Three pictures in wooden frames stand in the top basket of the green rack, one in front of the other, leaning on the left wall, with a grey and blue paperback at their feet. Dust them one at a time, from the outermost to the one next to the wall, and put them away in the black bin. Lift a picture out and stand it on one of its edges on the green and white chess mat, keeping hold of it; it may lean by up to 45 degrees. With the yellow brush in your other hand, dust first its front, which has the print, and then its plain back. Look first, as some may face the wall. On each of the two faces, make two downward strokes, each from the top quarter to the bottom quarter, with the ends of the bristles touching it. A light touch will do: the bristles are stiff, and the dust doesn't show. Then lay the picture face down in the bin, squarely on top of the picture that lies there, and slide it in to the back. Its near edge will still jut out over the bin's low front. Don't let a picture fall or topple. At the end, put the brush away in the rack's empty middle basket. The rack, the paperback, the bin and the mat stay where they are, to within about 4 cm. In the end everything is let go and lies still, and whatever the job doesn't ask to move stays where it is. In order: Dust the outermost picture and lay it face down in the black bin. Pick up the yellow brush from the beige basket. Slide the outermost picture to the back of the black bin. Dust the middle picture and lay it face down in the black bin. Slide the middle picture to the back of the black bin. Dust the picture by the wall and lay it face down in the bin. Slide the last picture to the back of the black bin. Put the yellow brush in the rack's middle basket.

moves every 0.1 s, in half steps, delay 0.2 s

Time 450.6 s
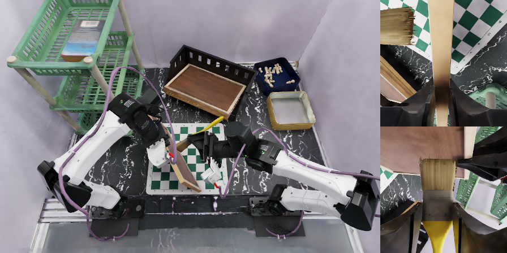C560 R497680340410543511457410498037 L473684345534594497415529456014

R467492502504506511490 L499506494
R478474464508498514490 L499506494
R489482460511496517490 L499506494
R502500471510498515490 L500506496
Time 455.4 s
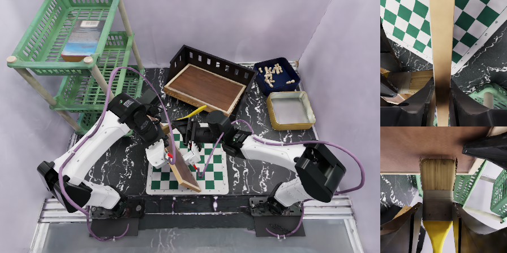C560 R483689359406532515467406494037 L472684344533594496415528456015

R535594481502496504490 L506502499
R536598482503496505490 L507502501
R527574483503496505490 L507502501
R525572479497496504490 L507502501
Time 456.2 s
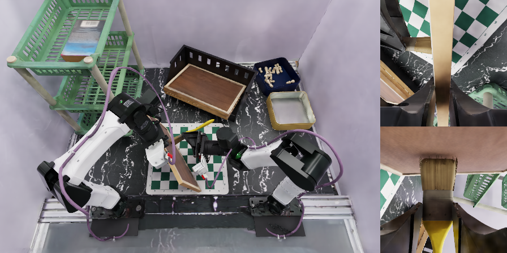C560 R492712358405527517472404495037 L472684344533594496415527456015

R524570473482496496490 L507502501
R533538482488494491490 L507502501
R543512490491492484490 L507502501
R552480499496492480490 L507502501
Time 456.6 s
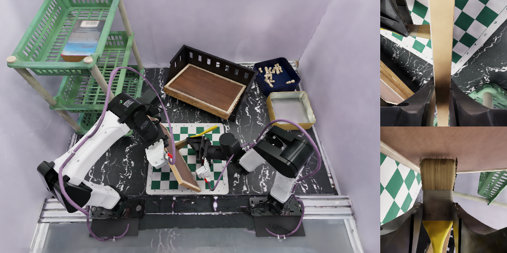C560 R495720358406529516471404499037 L472684344533594496415527456015

R557456507503492476490 L507502501
R552448512505492472490 L507502501
R561466507497496474490 L507488501
R579496498486504478490 L507474501
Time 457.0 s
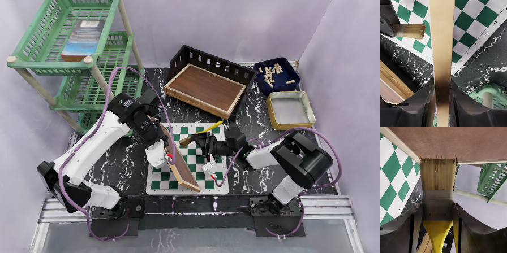C560 R501707362407532517467406494037 L472684344533594496415527456015

R586524487478508480490 L507466501
R591536482474510487490 L506452506506496494490
R594544476475512491490 L502438508514492488490
R600550474475514496490 L500422512521488484490
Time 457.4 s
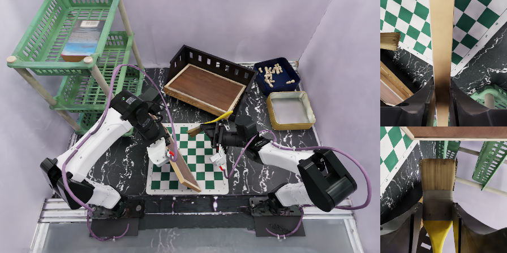C560 R511702365409535522463407498037 L474684345533594493414526455014

R602558469475516500490 L505406525529484475490
R594558468474518503490 L512390539539482467490
R585558467475516505490 L517384548545480461490
R577560466474518507490 L523366558553478455490
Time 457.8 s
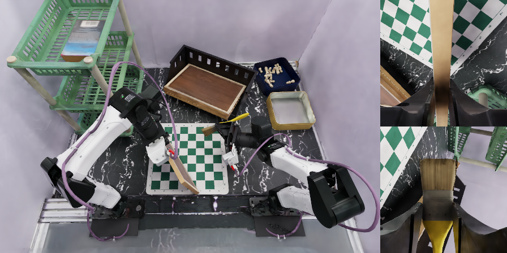C560 R527705366412536531465407509037 L472681344533594492417525451014

R575560466474520510490 L528352567561478448490
R550554466477512508490 L528366562556482453490
R528540468481506506490 L527380556551486460490
R519534473483504507490 L529372561554484457490
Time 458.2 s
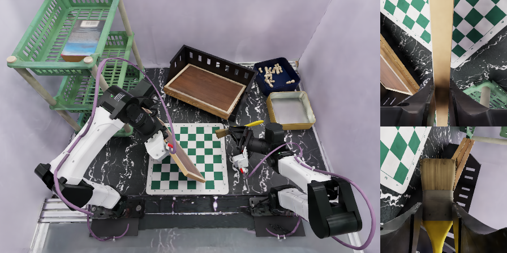C560 R540711365415535539471407520037 L473673348542591504424538447014

R527538471482510508490 L531354572560480451490
R525540470482508505490 L529358569559484454490
R515532473484504504490 L526364559556488457490
R505524477489500504490 L523370549552490462490
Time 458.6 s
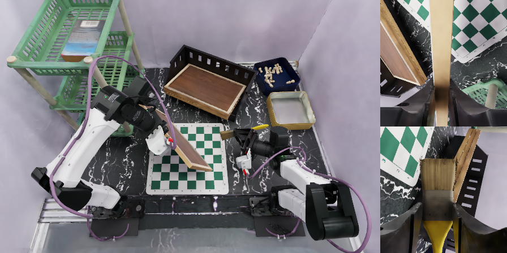C560 R544713364416534542474407525037 L474668352548587513431547445014

R503526476488500502490 L525356557558486456490
R503528476488500502490 L524358555556486460490
R501528477488500502490 L523360554556488460490
R501530477488500502490 L523342563563486456490
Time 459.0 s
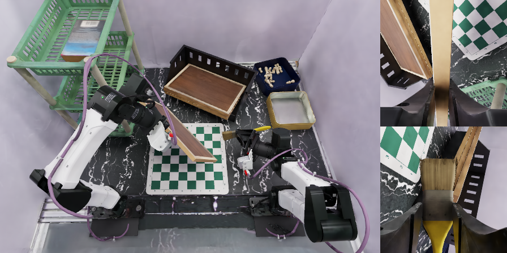C560 R544712364416534543475406525037 L476666355552584518435552445014

R501528477488500502490 L520352557559486458490
R502528478488500502490 L517356552558488461490
R501522481489498501490 L514362545556490465490
R500514488493498499490 L512362542554490466490
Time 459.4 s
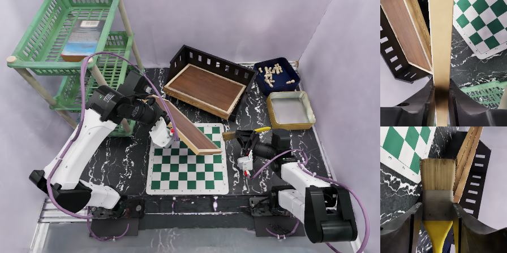C560 R544715362416534542476407527037 L477663357555580523439557445014

R500508491 L515340556564484458490
R499506494 L515342556564484458490
R498504496 L514344554562486459490
L507354546558488464490
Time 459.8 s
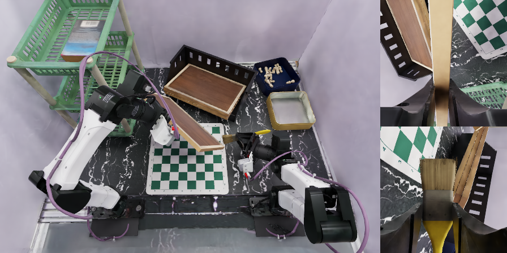C560 R544716361416535541476408530037 L479661359558577527443562446014

L509338557564482458490
L508342555563482461490
L508344552561484462490
L504352544559486465490
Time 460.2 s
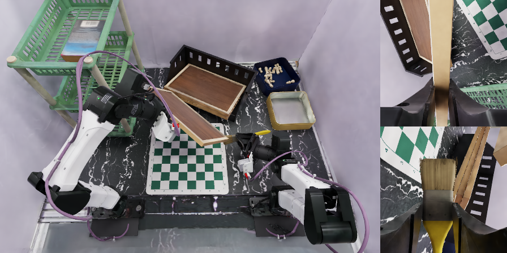C560 R544716361416535541476408530037 L479658361560574531447566447014

L500360537556488469490
L499362535554488470490
L503340551565480460490
L506344552563482461490
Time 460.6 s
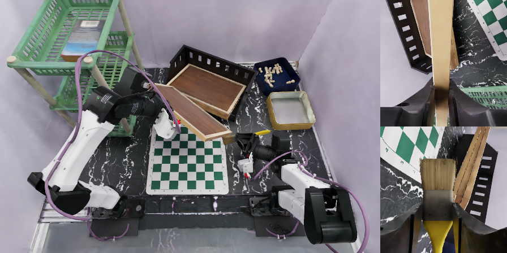C560 R544716361416536541475408530037 L480655363561570536450570449014

L509362550556486465490
L520370560555484463490
L524374572555478458490
L527366581561472450490
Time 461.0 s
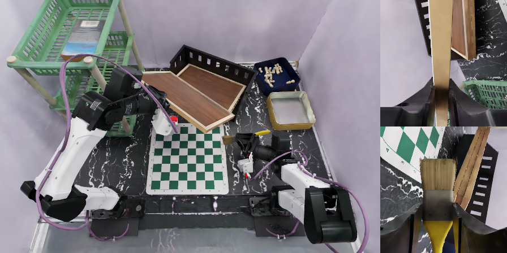C560 R544716361416536541475408530037 L479646365565560547458579456014

L522370568557478455490
L520366562561478453490
L519362556564480451490
L523380554560484455490
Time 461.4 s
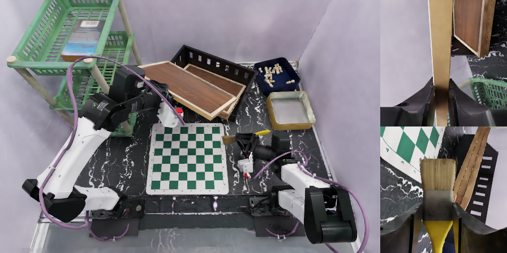C560 R544716361416536541475408530037 L481645373564549559471587460014

L521394550554488461490
L514412538546490468490
L510424526543492470490
L505422518540494473490
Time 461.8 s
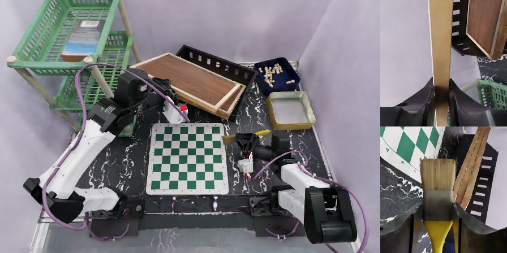C560 R544716361416536541475408530037 L483647378564542564477590464014

L501418511538494474490
L503408510540494473490
L503406510540496473490
L503406510538496474490
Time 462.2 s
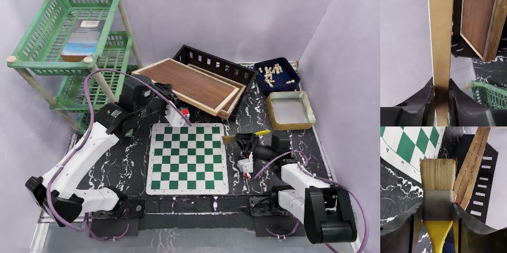C560 R544716361416536541475408530037 L482654378563544564476589462014

L504408511539496476490
L508402514538496474490
L508402514539496476490
L506402515539496476490
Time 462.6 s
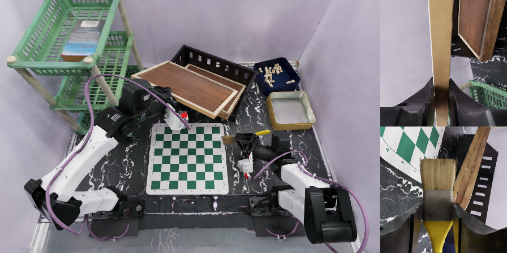C560 R544716361416536541475408530037 L482657376563544564476589462014

L505406513538496477490
L505408513538496477490
L506402515538496477490
L509398516538496477490
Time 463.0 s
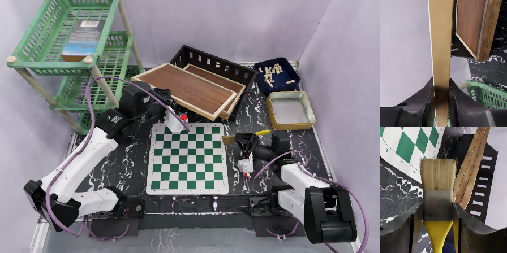C560 R544716361416536541475408530037 L481658376563545564475589461014

L510394518539496476490
L508394518539496476490
L508394518539496476490
L508394518539496476490
L510396518538496477490
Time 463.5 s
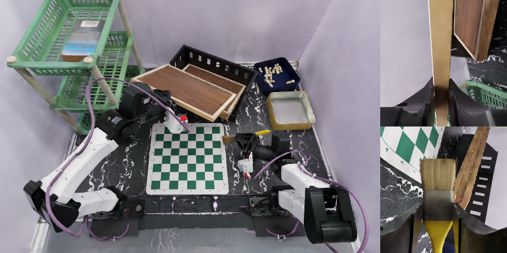C560 R544716361416536541475408530037 L481658376562544564476589462014

L511406517533498477490
L512420518528498480490
L511434519524498482490
L509442516520500487490
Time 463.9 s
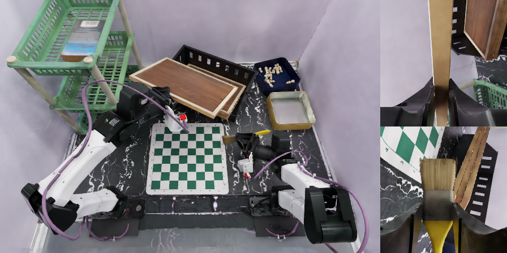C560 R544716361416536541475408530037 L481653376563538568480592468014

L509452513518500488490
L508462510513500491490
L506470506510500492490
L505480504507500496490
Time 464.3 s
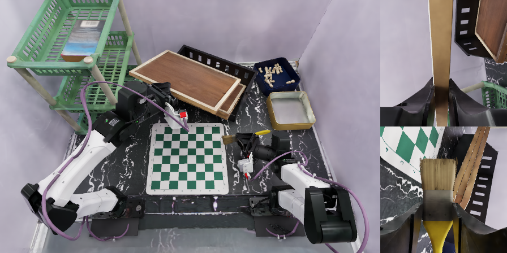C560 R544716361416536541475408530037 L482648378565530570484595474014

L504488503
L501496502
hold
L500506500
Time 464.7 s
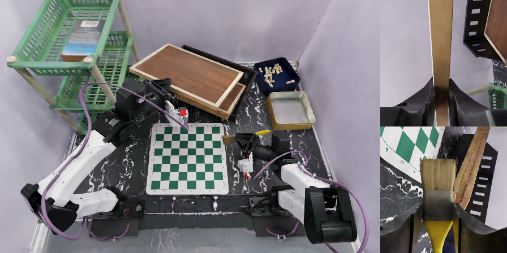C560 R544716361416536541475408530037 L482645378565526571486596477014

L500508500
L500508500
L500508500
L500508500
L500508500
L500508500
L500506500
R500496500496504505490 L507492512508500493490
R502494499491506509490 L512478525521500484490
R502490499487512514490 L514504538523500483490
R504488498480514518490 L516536546519498485490
R503492496482512517490 L512546539511498491490
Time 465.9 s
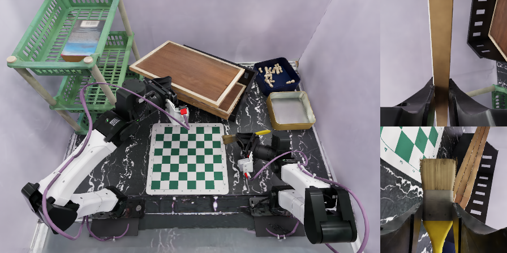C560 R544715361416535542478408532037 L484643380566520572490598482014

R504494495477516520490 L512558542508498493490
R503494494471518523490 L509558541511498491490
R502494495477516520490 L506540531513498491490
R504490495474518523490 L508548535513498491490
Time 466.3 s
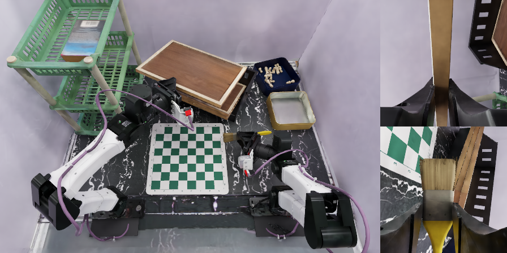C560 R545713361416532545487409540037 L486653385566517573492598484014

R504492495469520526490 L510550535513500491490
R503498494471518523490 L507536528513500491490
R503492496471520525490 L508548530511500491490
R504492498468522529490 L508552530511500491490
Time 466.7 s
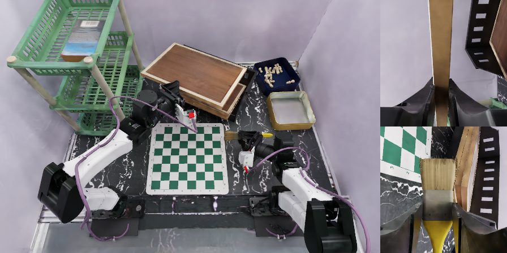C560 R546710362417527549501413549037 L489665391565514574494599487014

R503496496472518527490 L507540526511500491490
R501492497472518527490 L508552530508500493490
R501492497472518527490 L508556530506500494490
R501490497472520527490 L509560534506500494490
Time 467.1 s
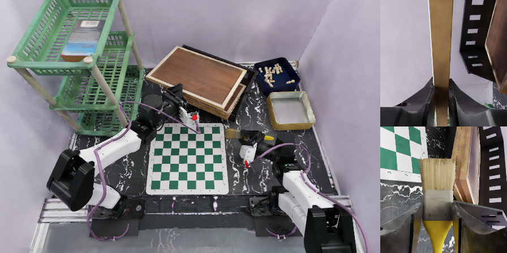C560 R547709362419524554515420558037 L491674395565513575494599488014

R502486499473520529490 L509572534504500498490
R500486500473520529490 L508578532500500500490
R502486504473520529490 L508578530500500500490
R501490502479514523490 L502550520
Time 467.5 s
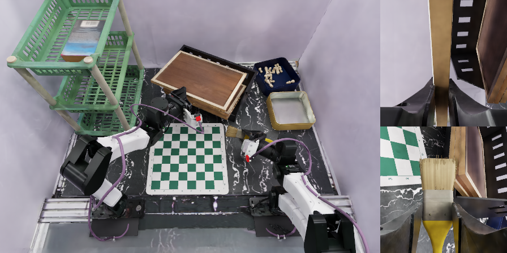C560 R547707362421522558527428564037 L494685400565515575494599486014

R501484506478516526490 L501550518502500499490
R502476508478520530490 L500550521502500499490
R503474510481518529490 L499542519
R502466512481522531490 L499546519500500500490
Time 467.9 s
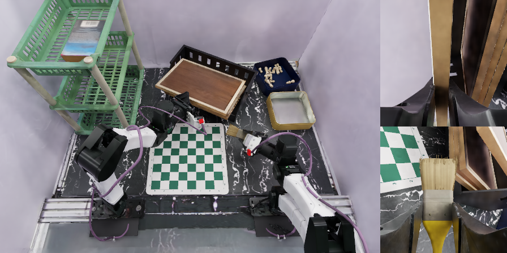C560 R548707363424521562541442570037 L497697404564518575492598483014

R502462517476524536490 L499538519
R503458521474528540490 L499522514504500498490
R505450525475530541490 L496516514504500498490
R504446528478530542490 L492518507498500501540
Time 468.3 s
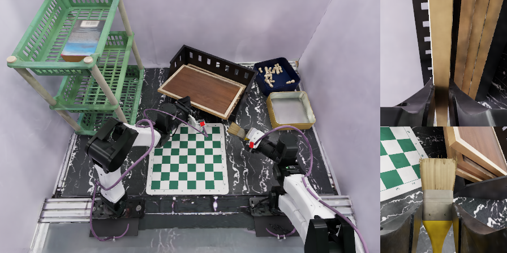C560 R549706363428520567554456571037 L497707405564522574489597480014

R504446528478528542490 L489530501491500505540
R503450526481526540490 L485544494486500508540
R502450524483524539490 L478582485473500517523
R501452522488522532490 L472594474469500519519
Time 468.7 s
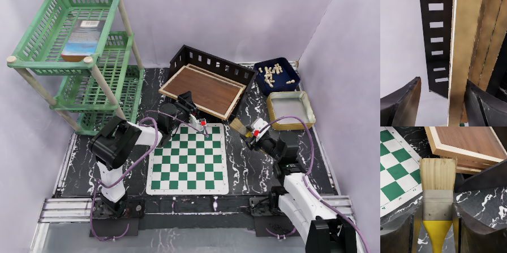C560 R550703366435517574571477567037 L498702407564515575493599486058

R500456521490518528490 L469594469468500520512
R498460517495512521490 L456586445469500519500
R498466513499508514490 L443578422469500519500
R496468509503506510490 L449572428471500518500
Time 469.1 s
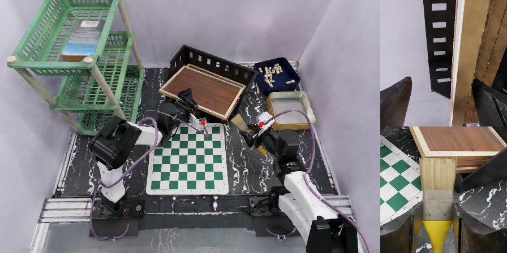C560 R551701368439517578577490563037 L497704405564517575492598485073

R496468509507504508490 L458554441475500514500
R496468509506502506490 L468556454477500513500
R495466507507502505490 L486574453475500514460
R495468507507502505490 L501574456477500513460
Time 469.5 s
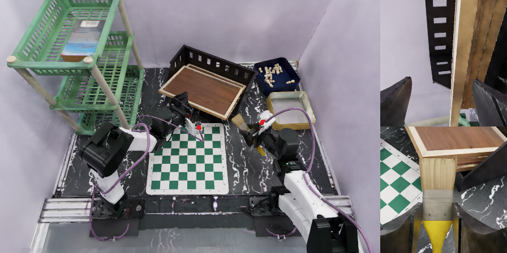C560 R551701368440517578579493561037 L494700400564515575493599486073

R496476505506500503490 L514568463481500511460
R499488503 L515568464481500511474
R501494502 L507574471479498512479
R501496502 L502580478477496513490
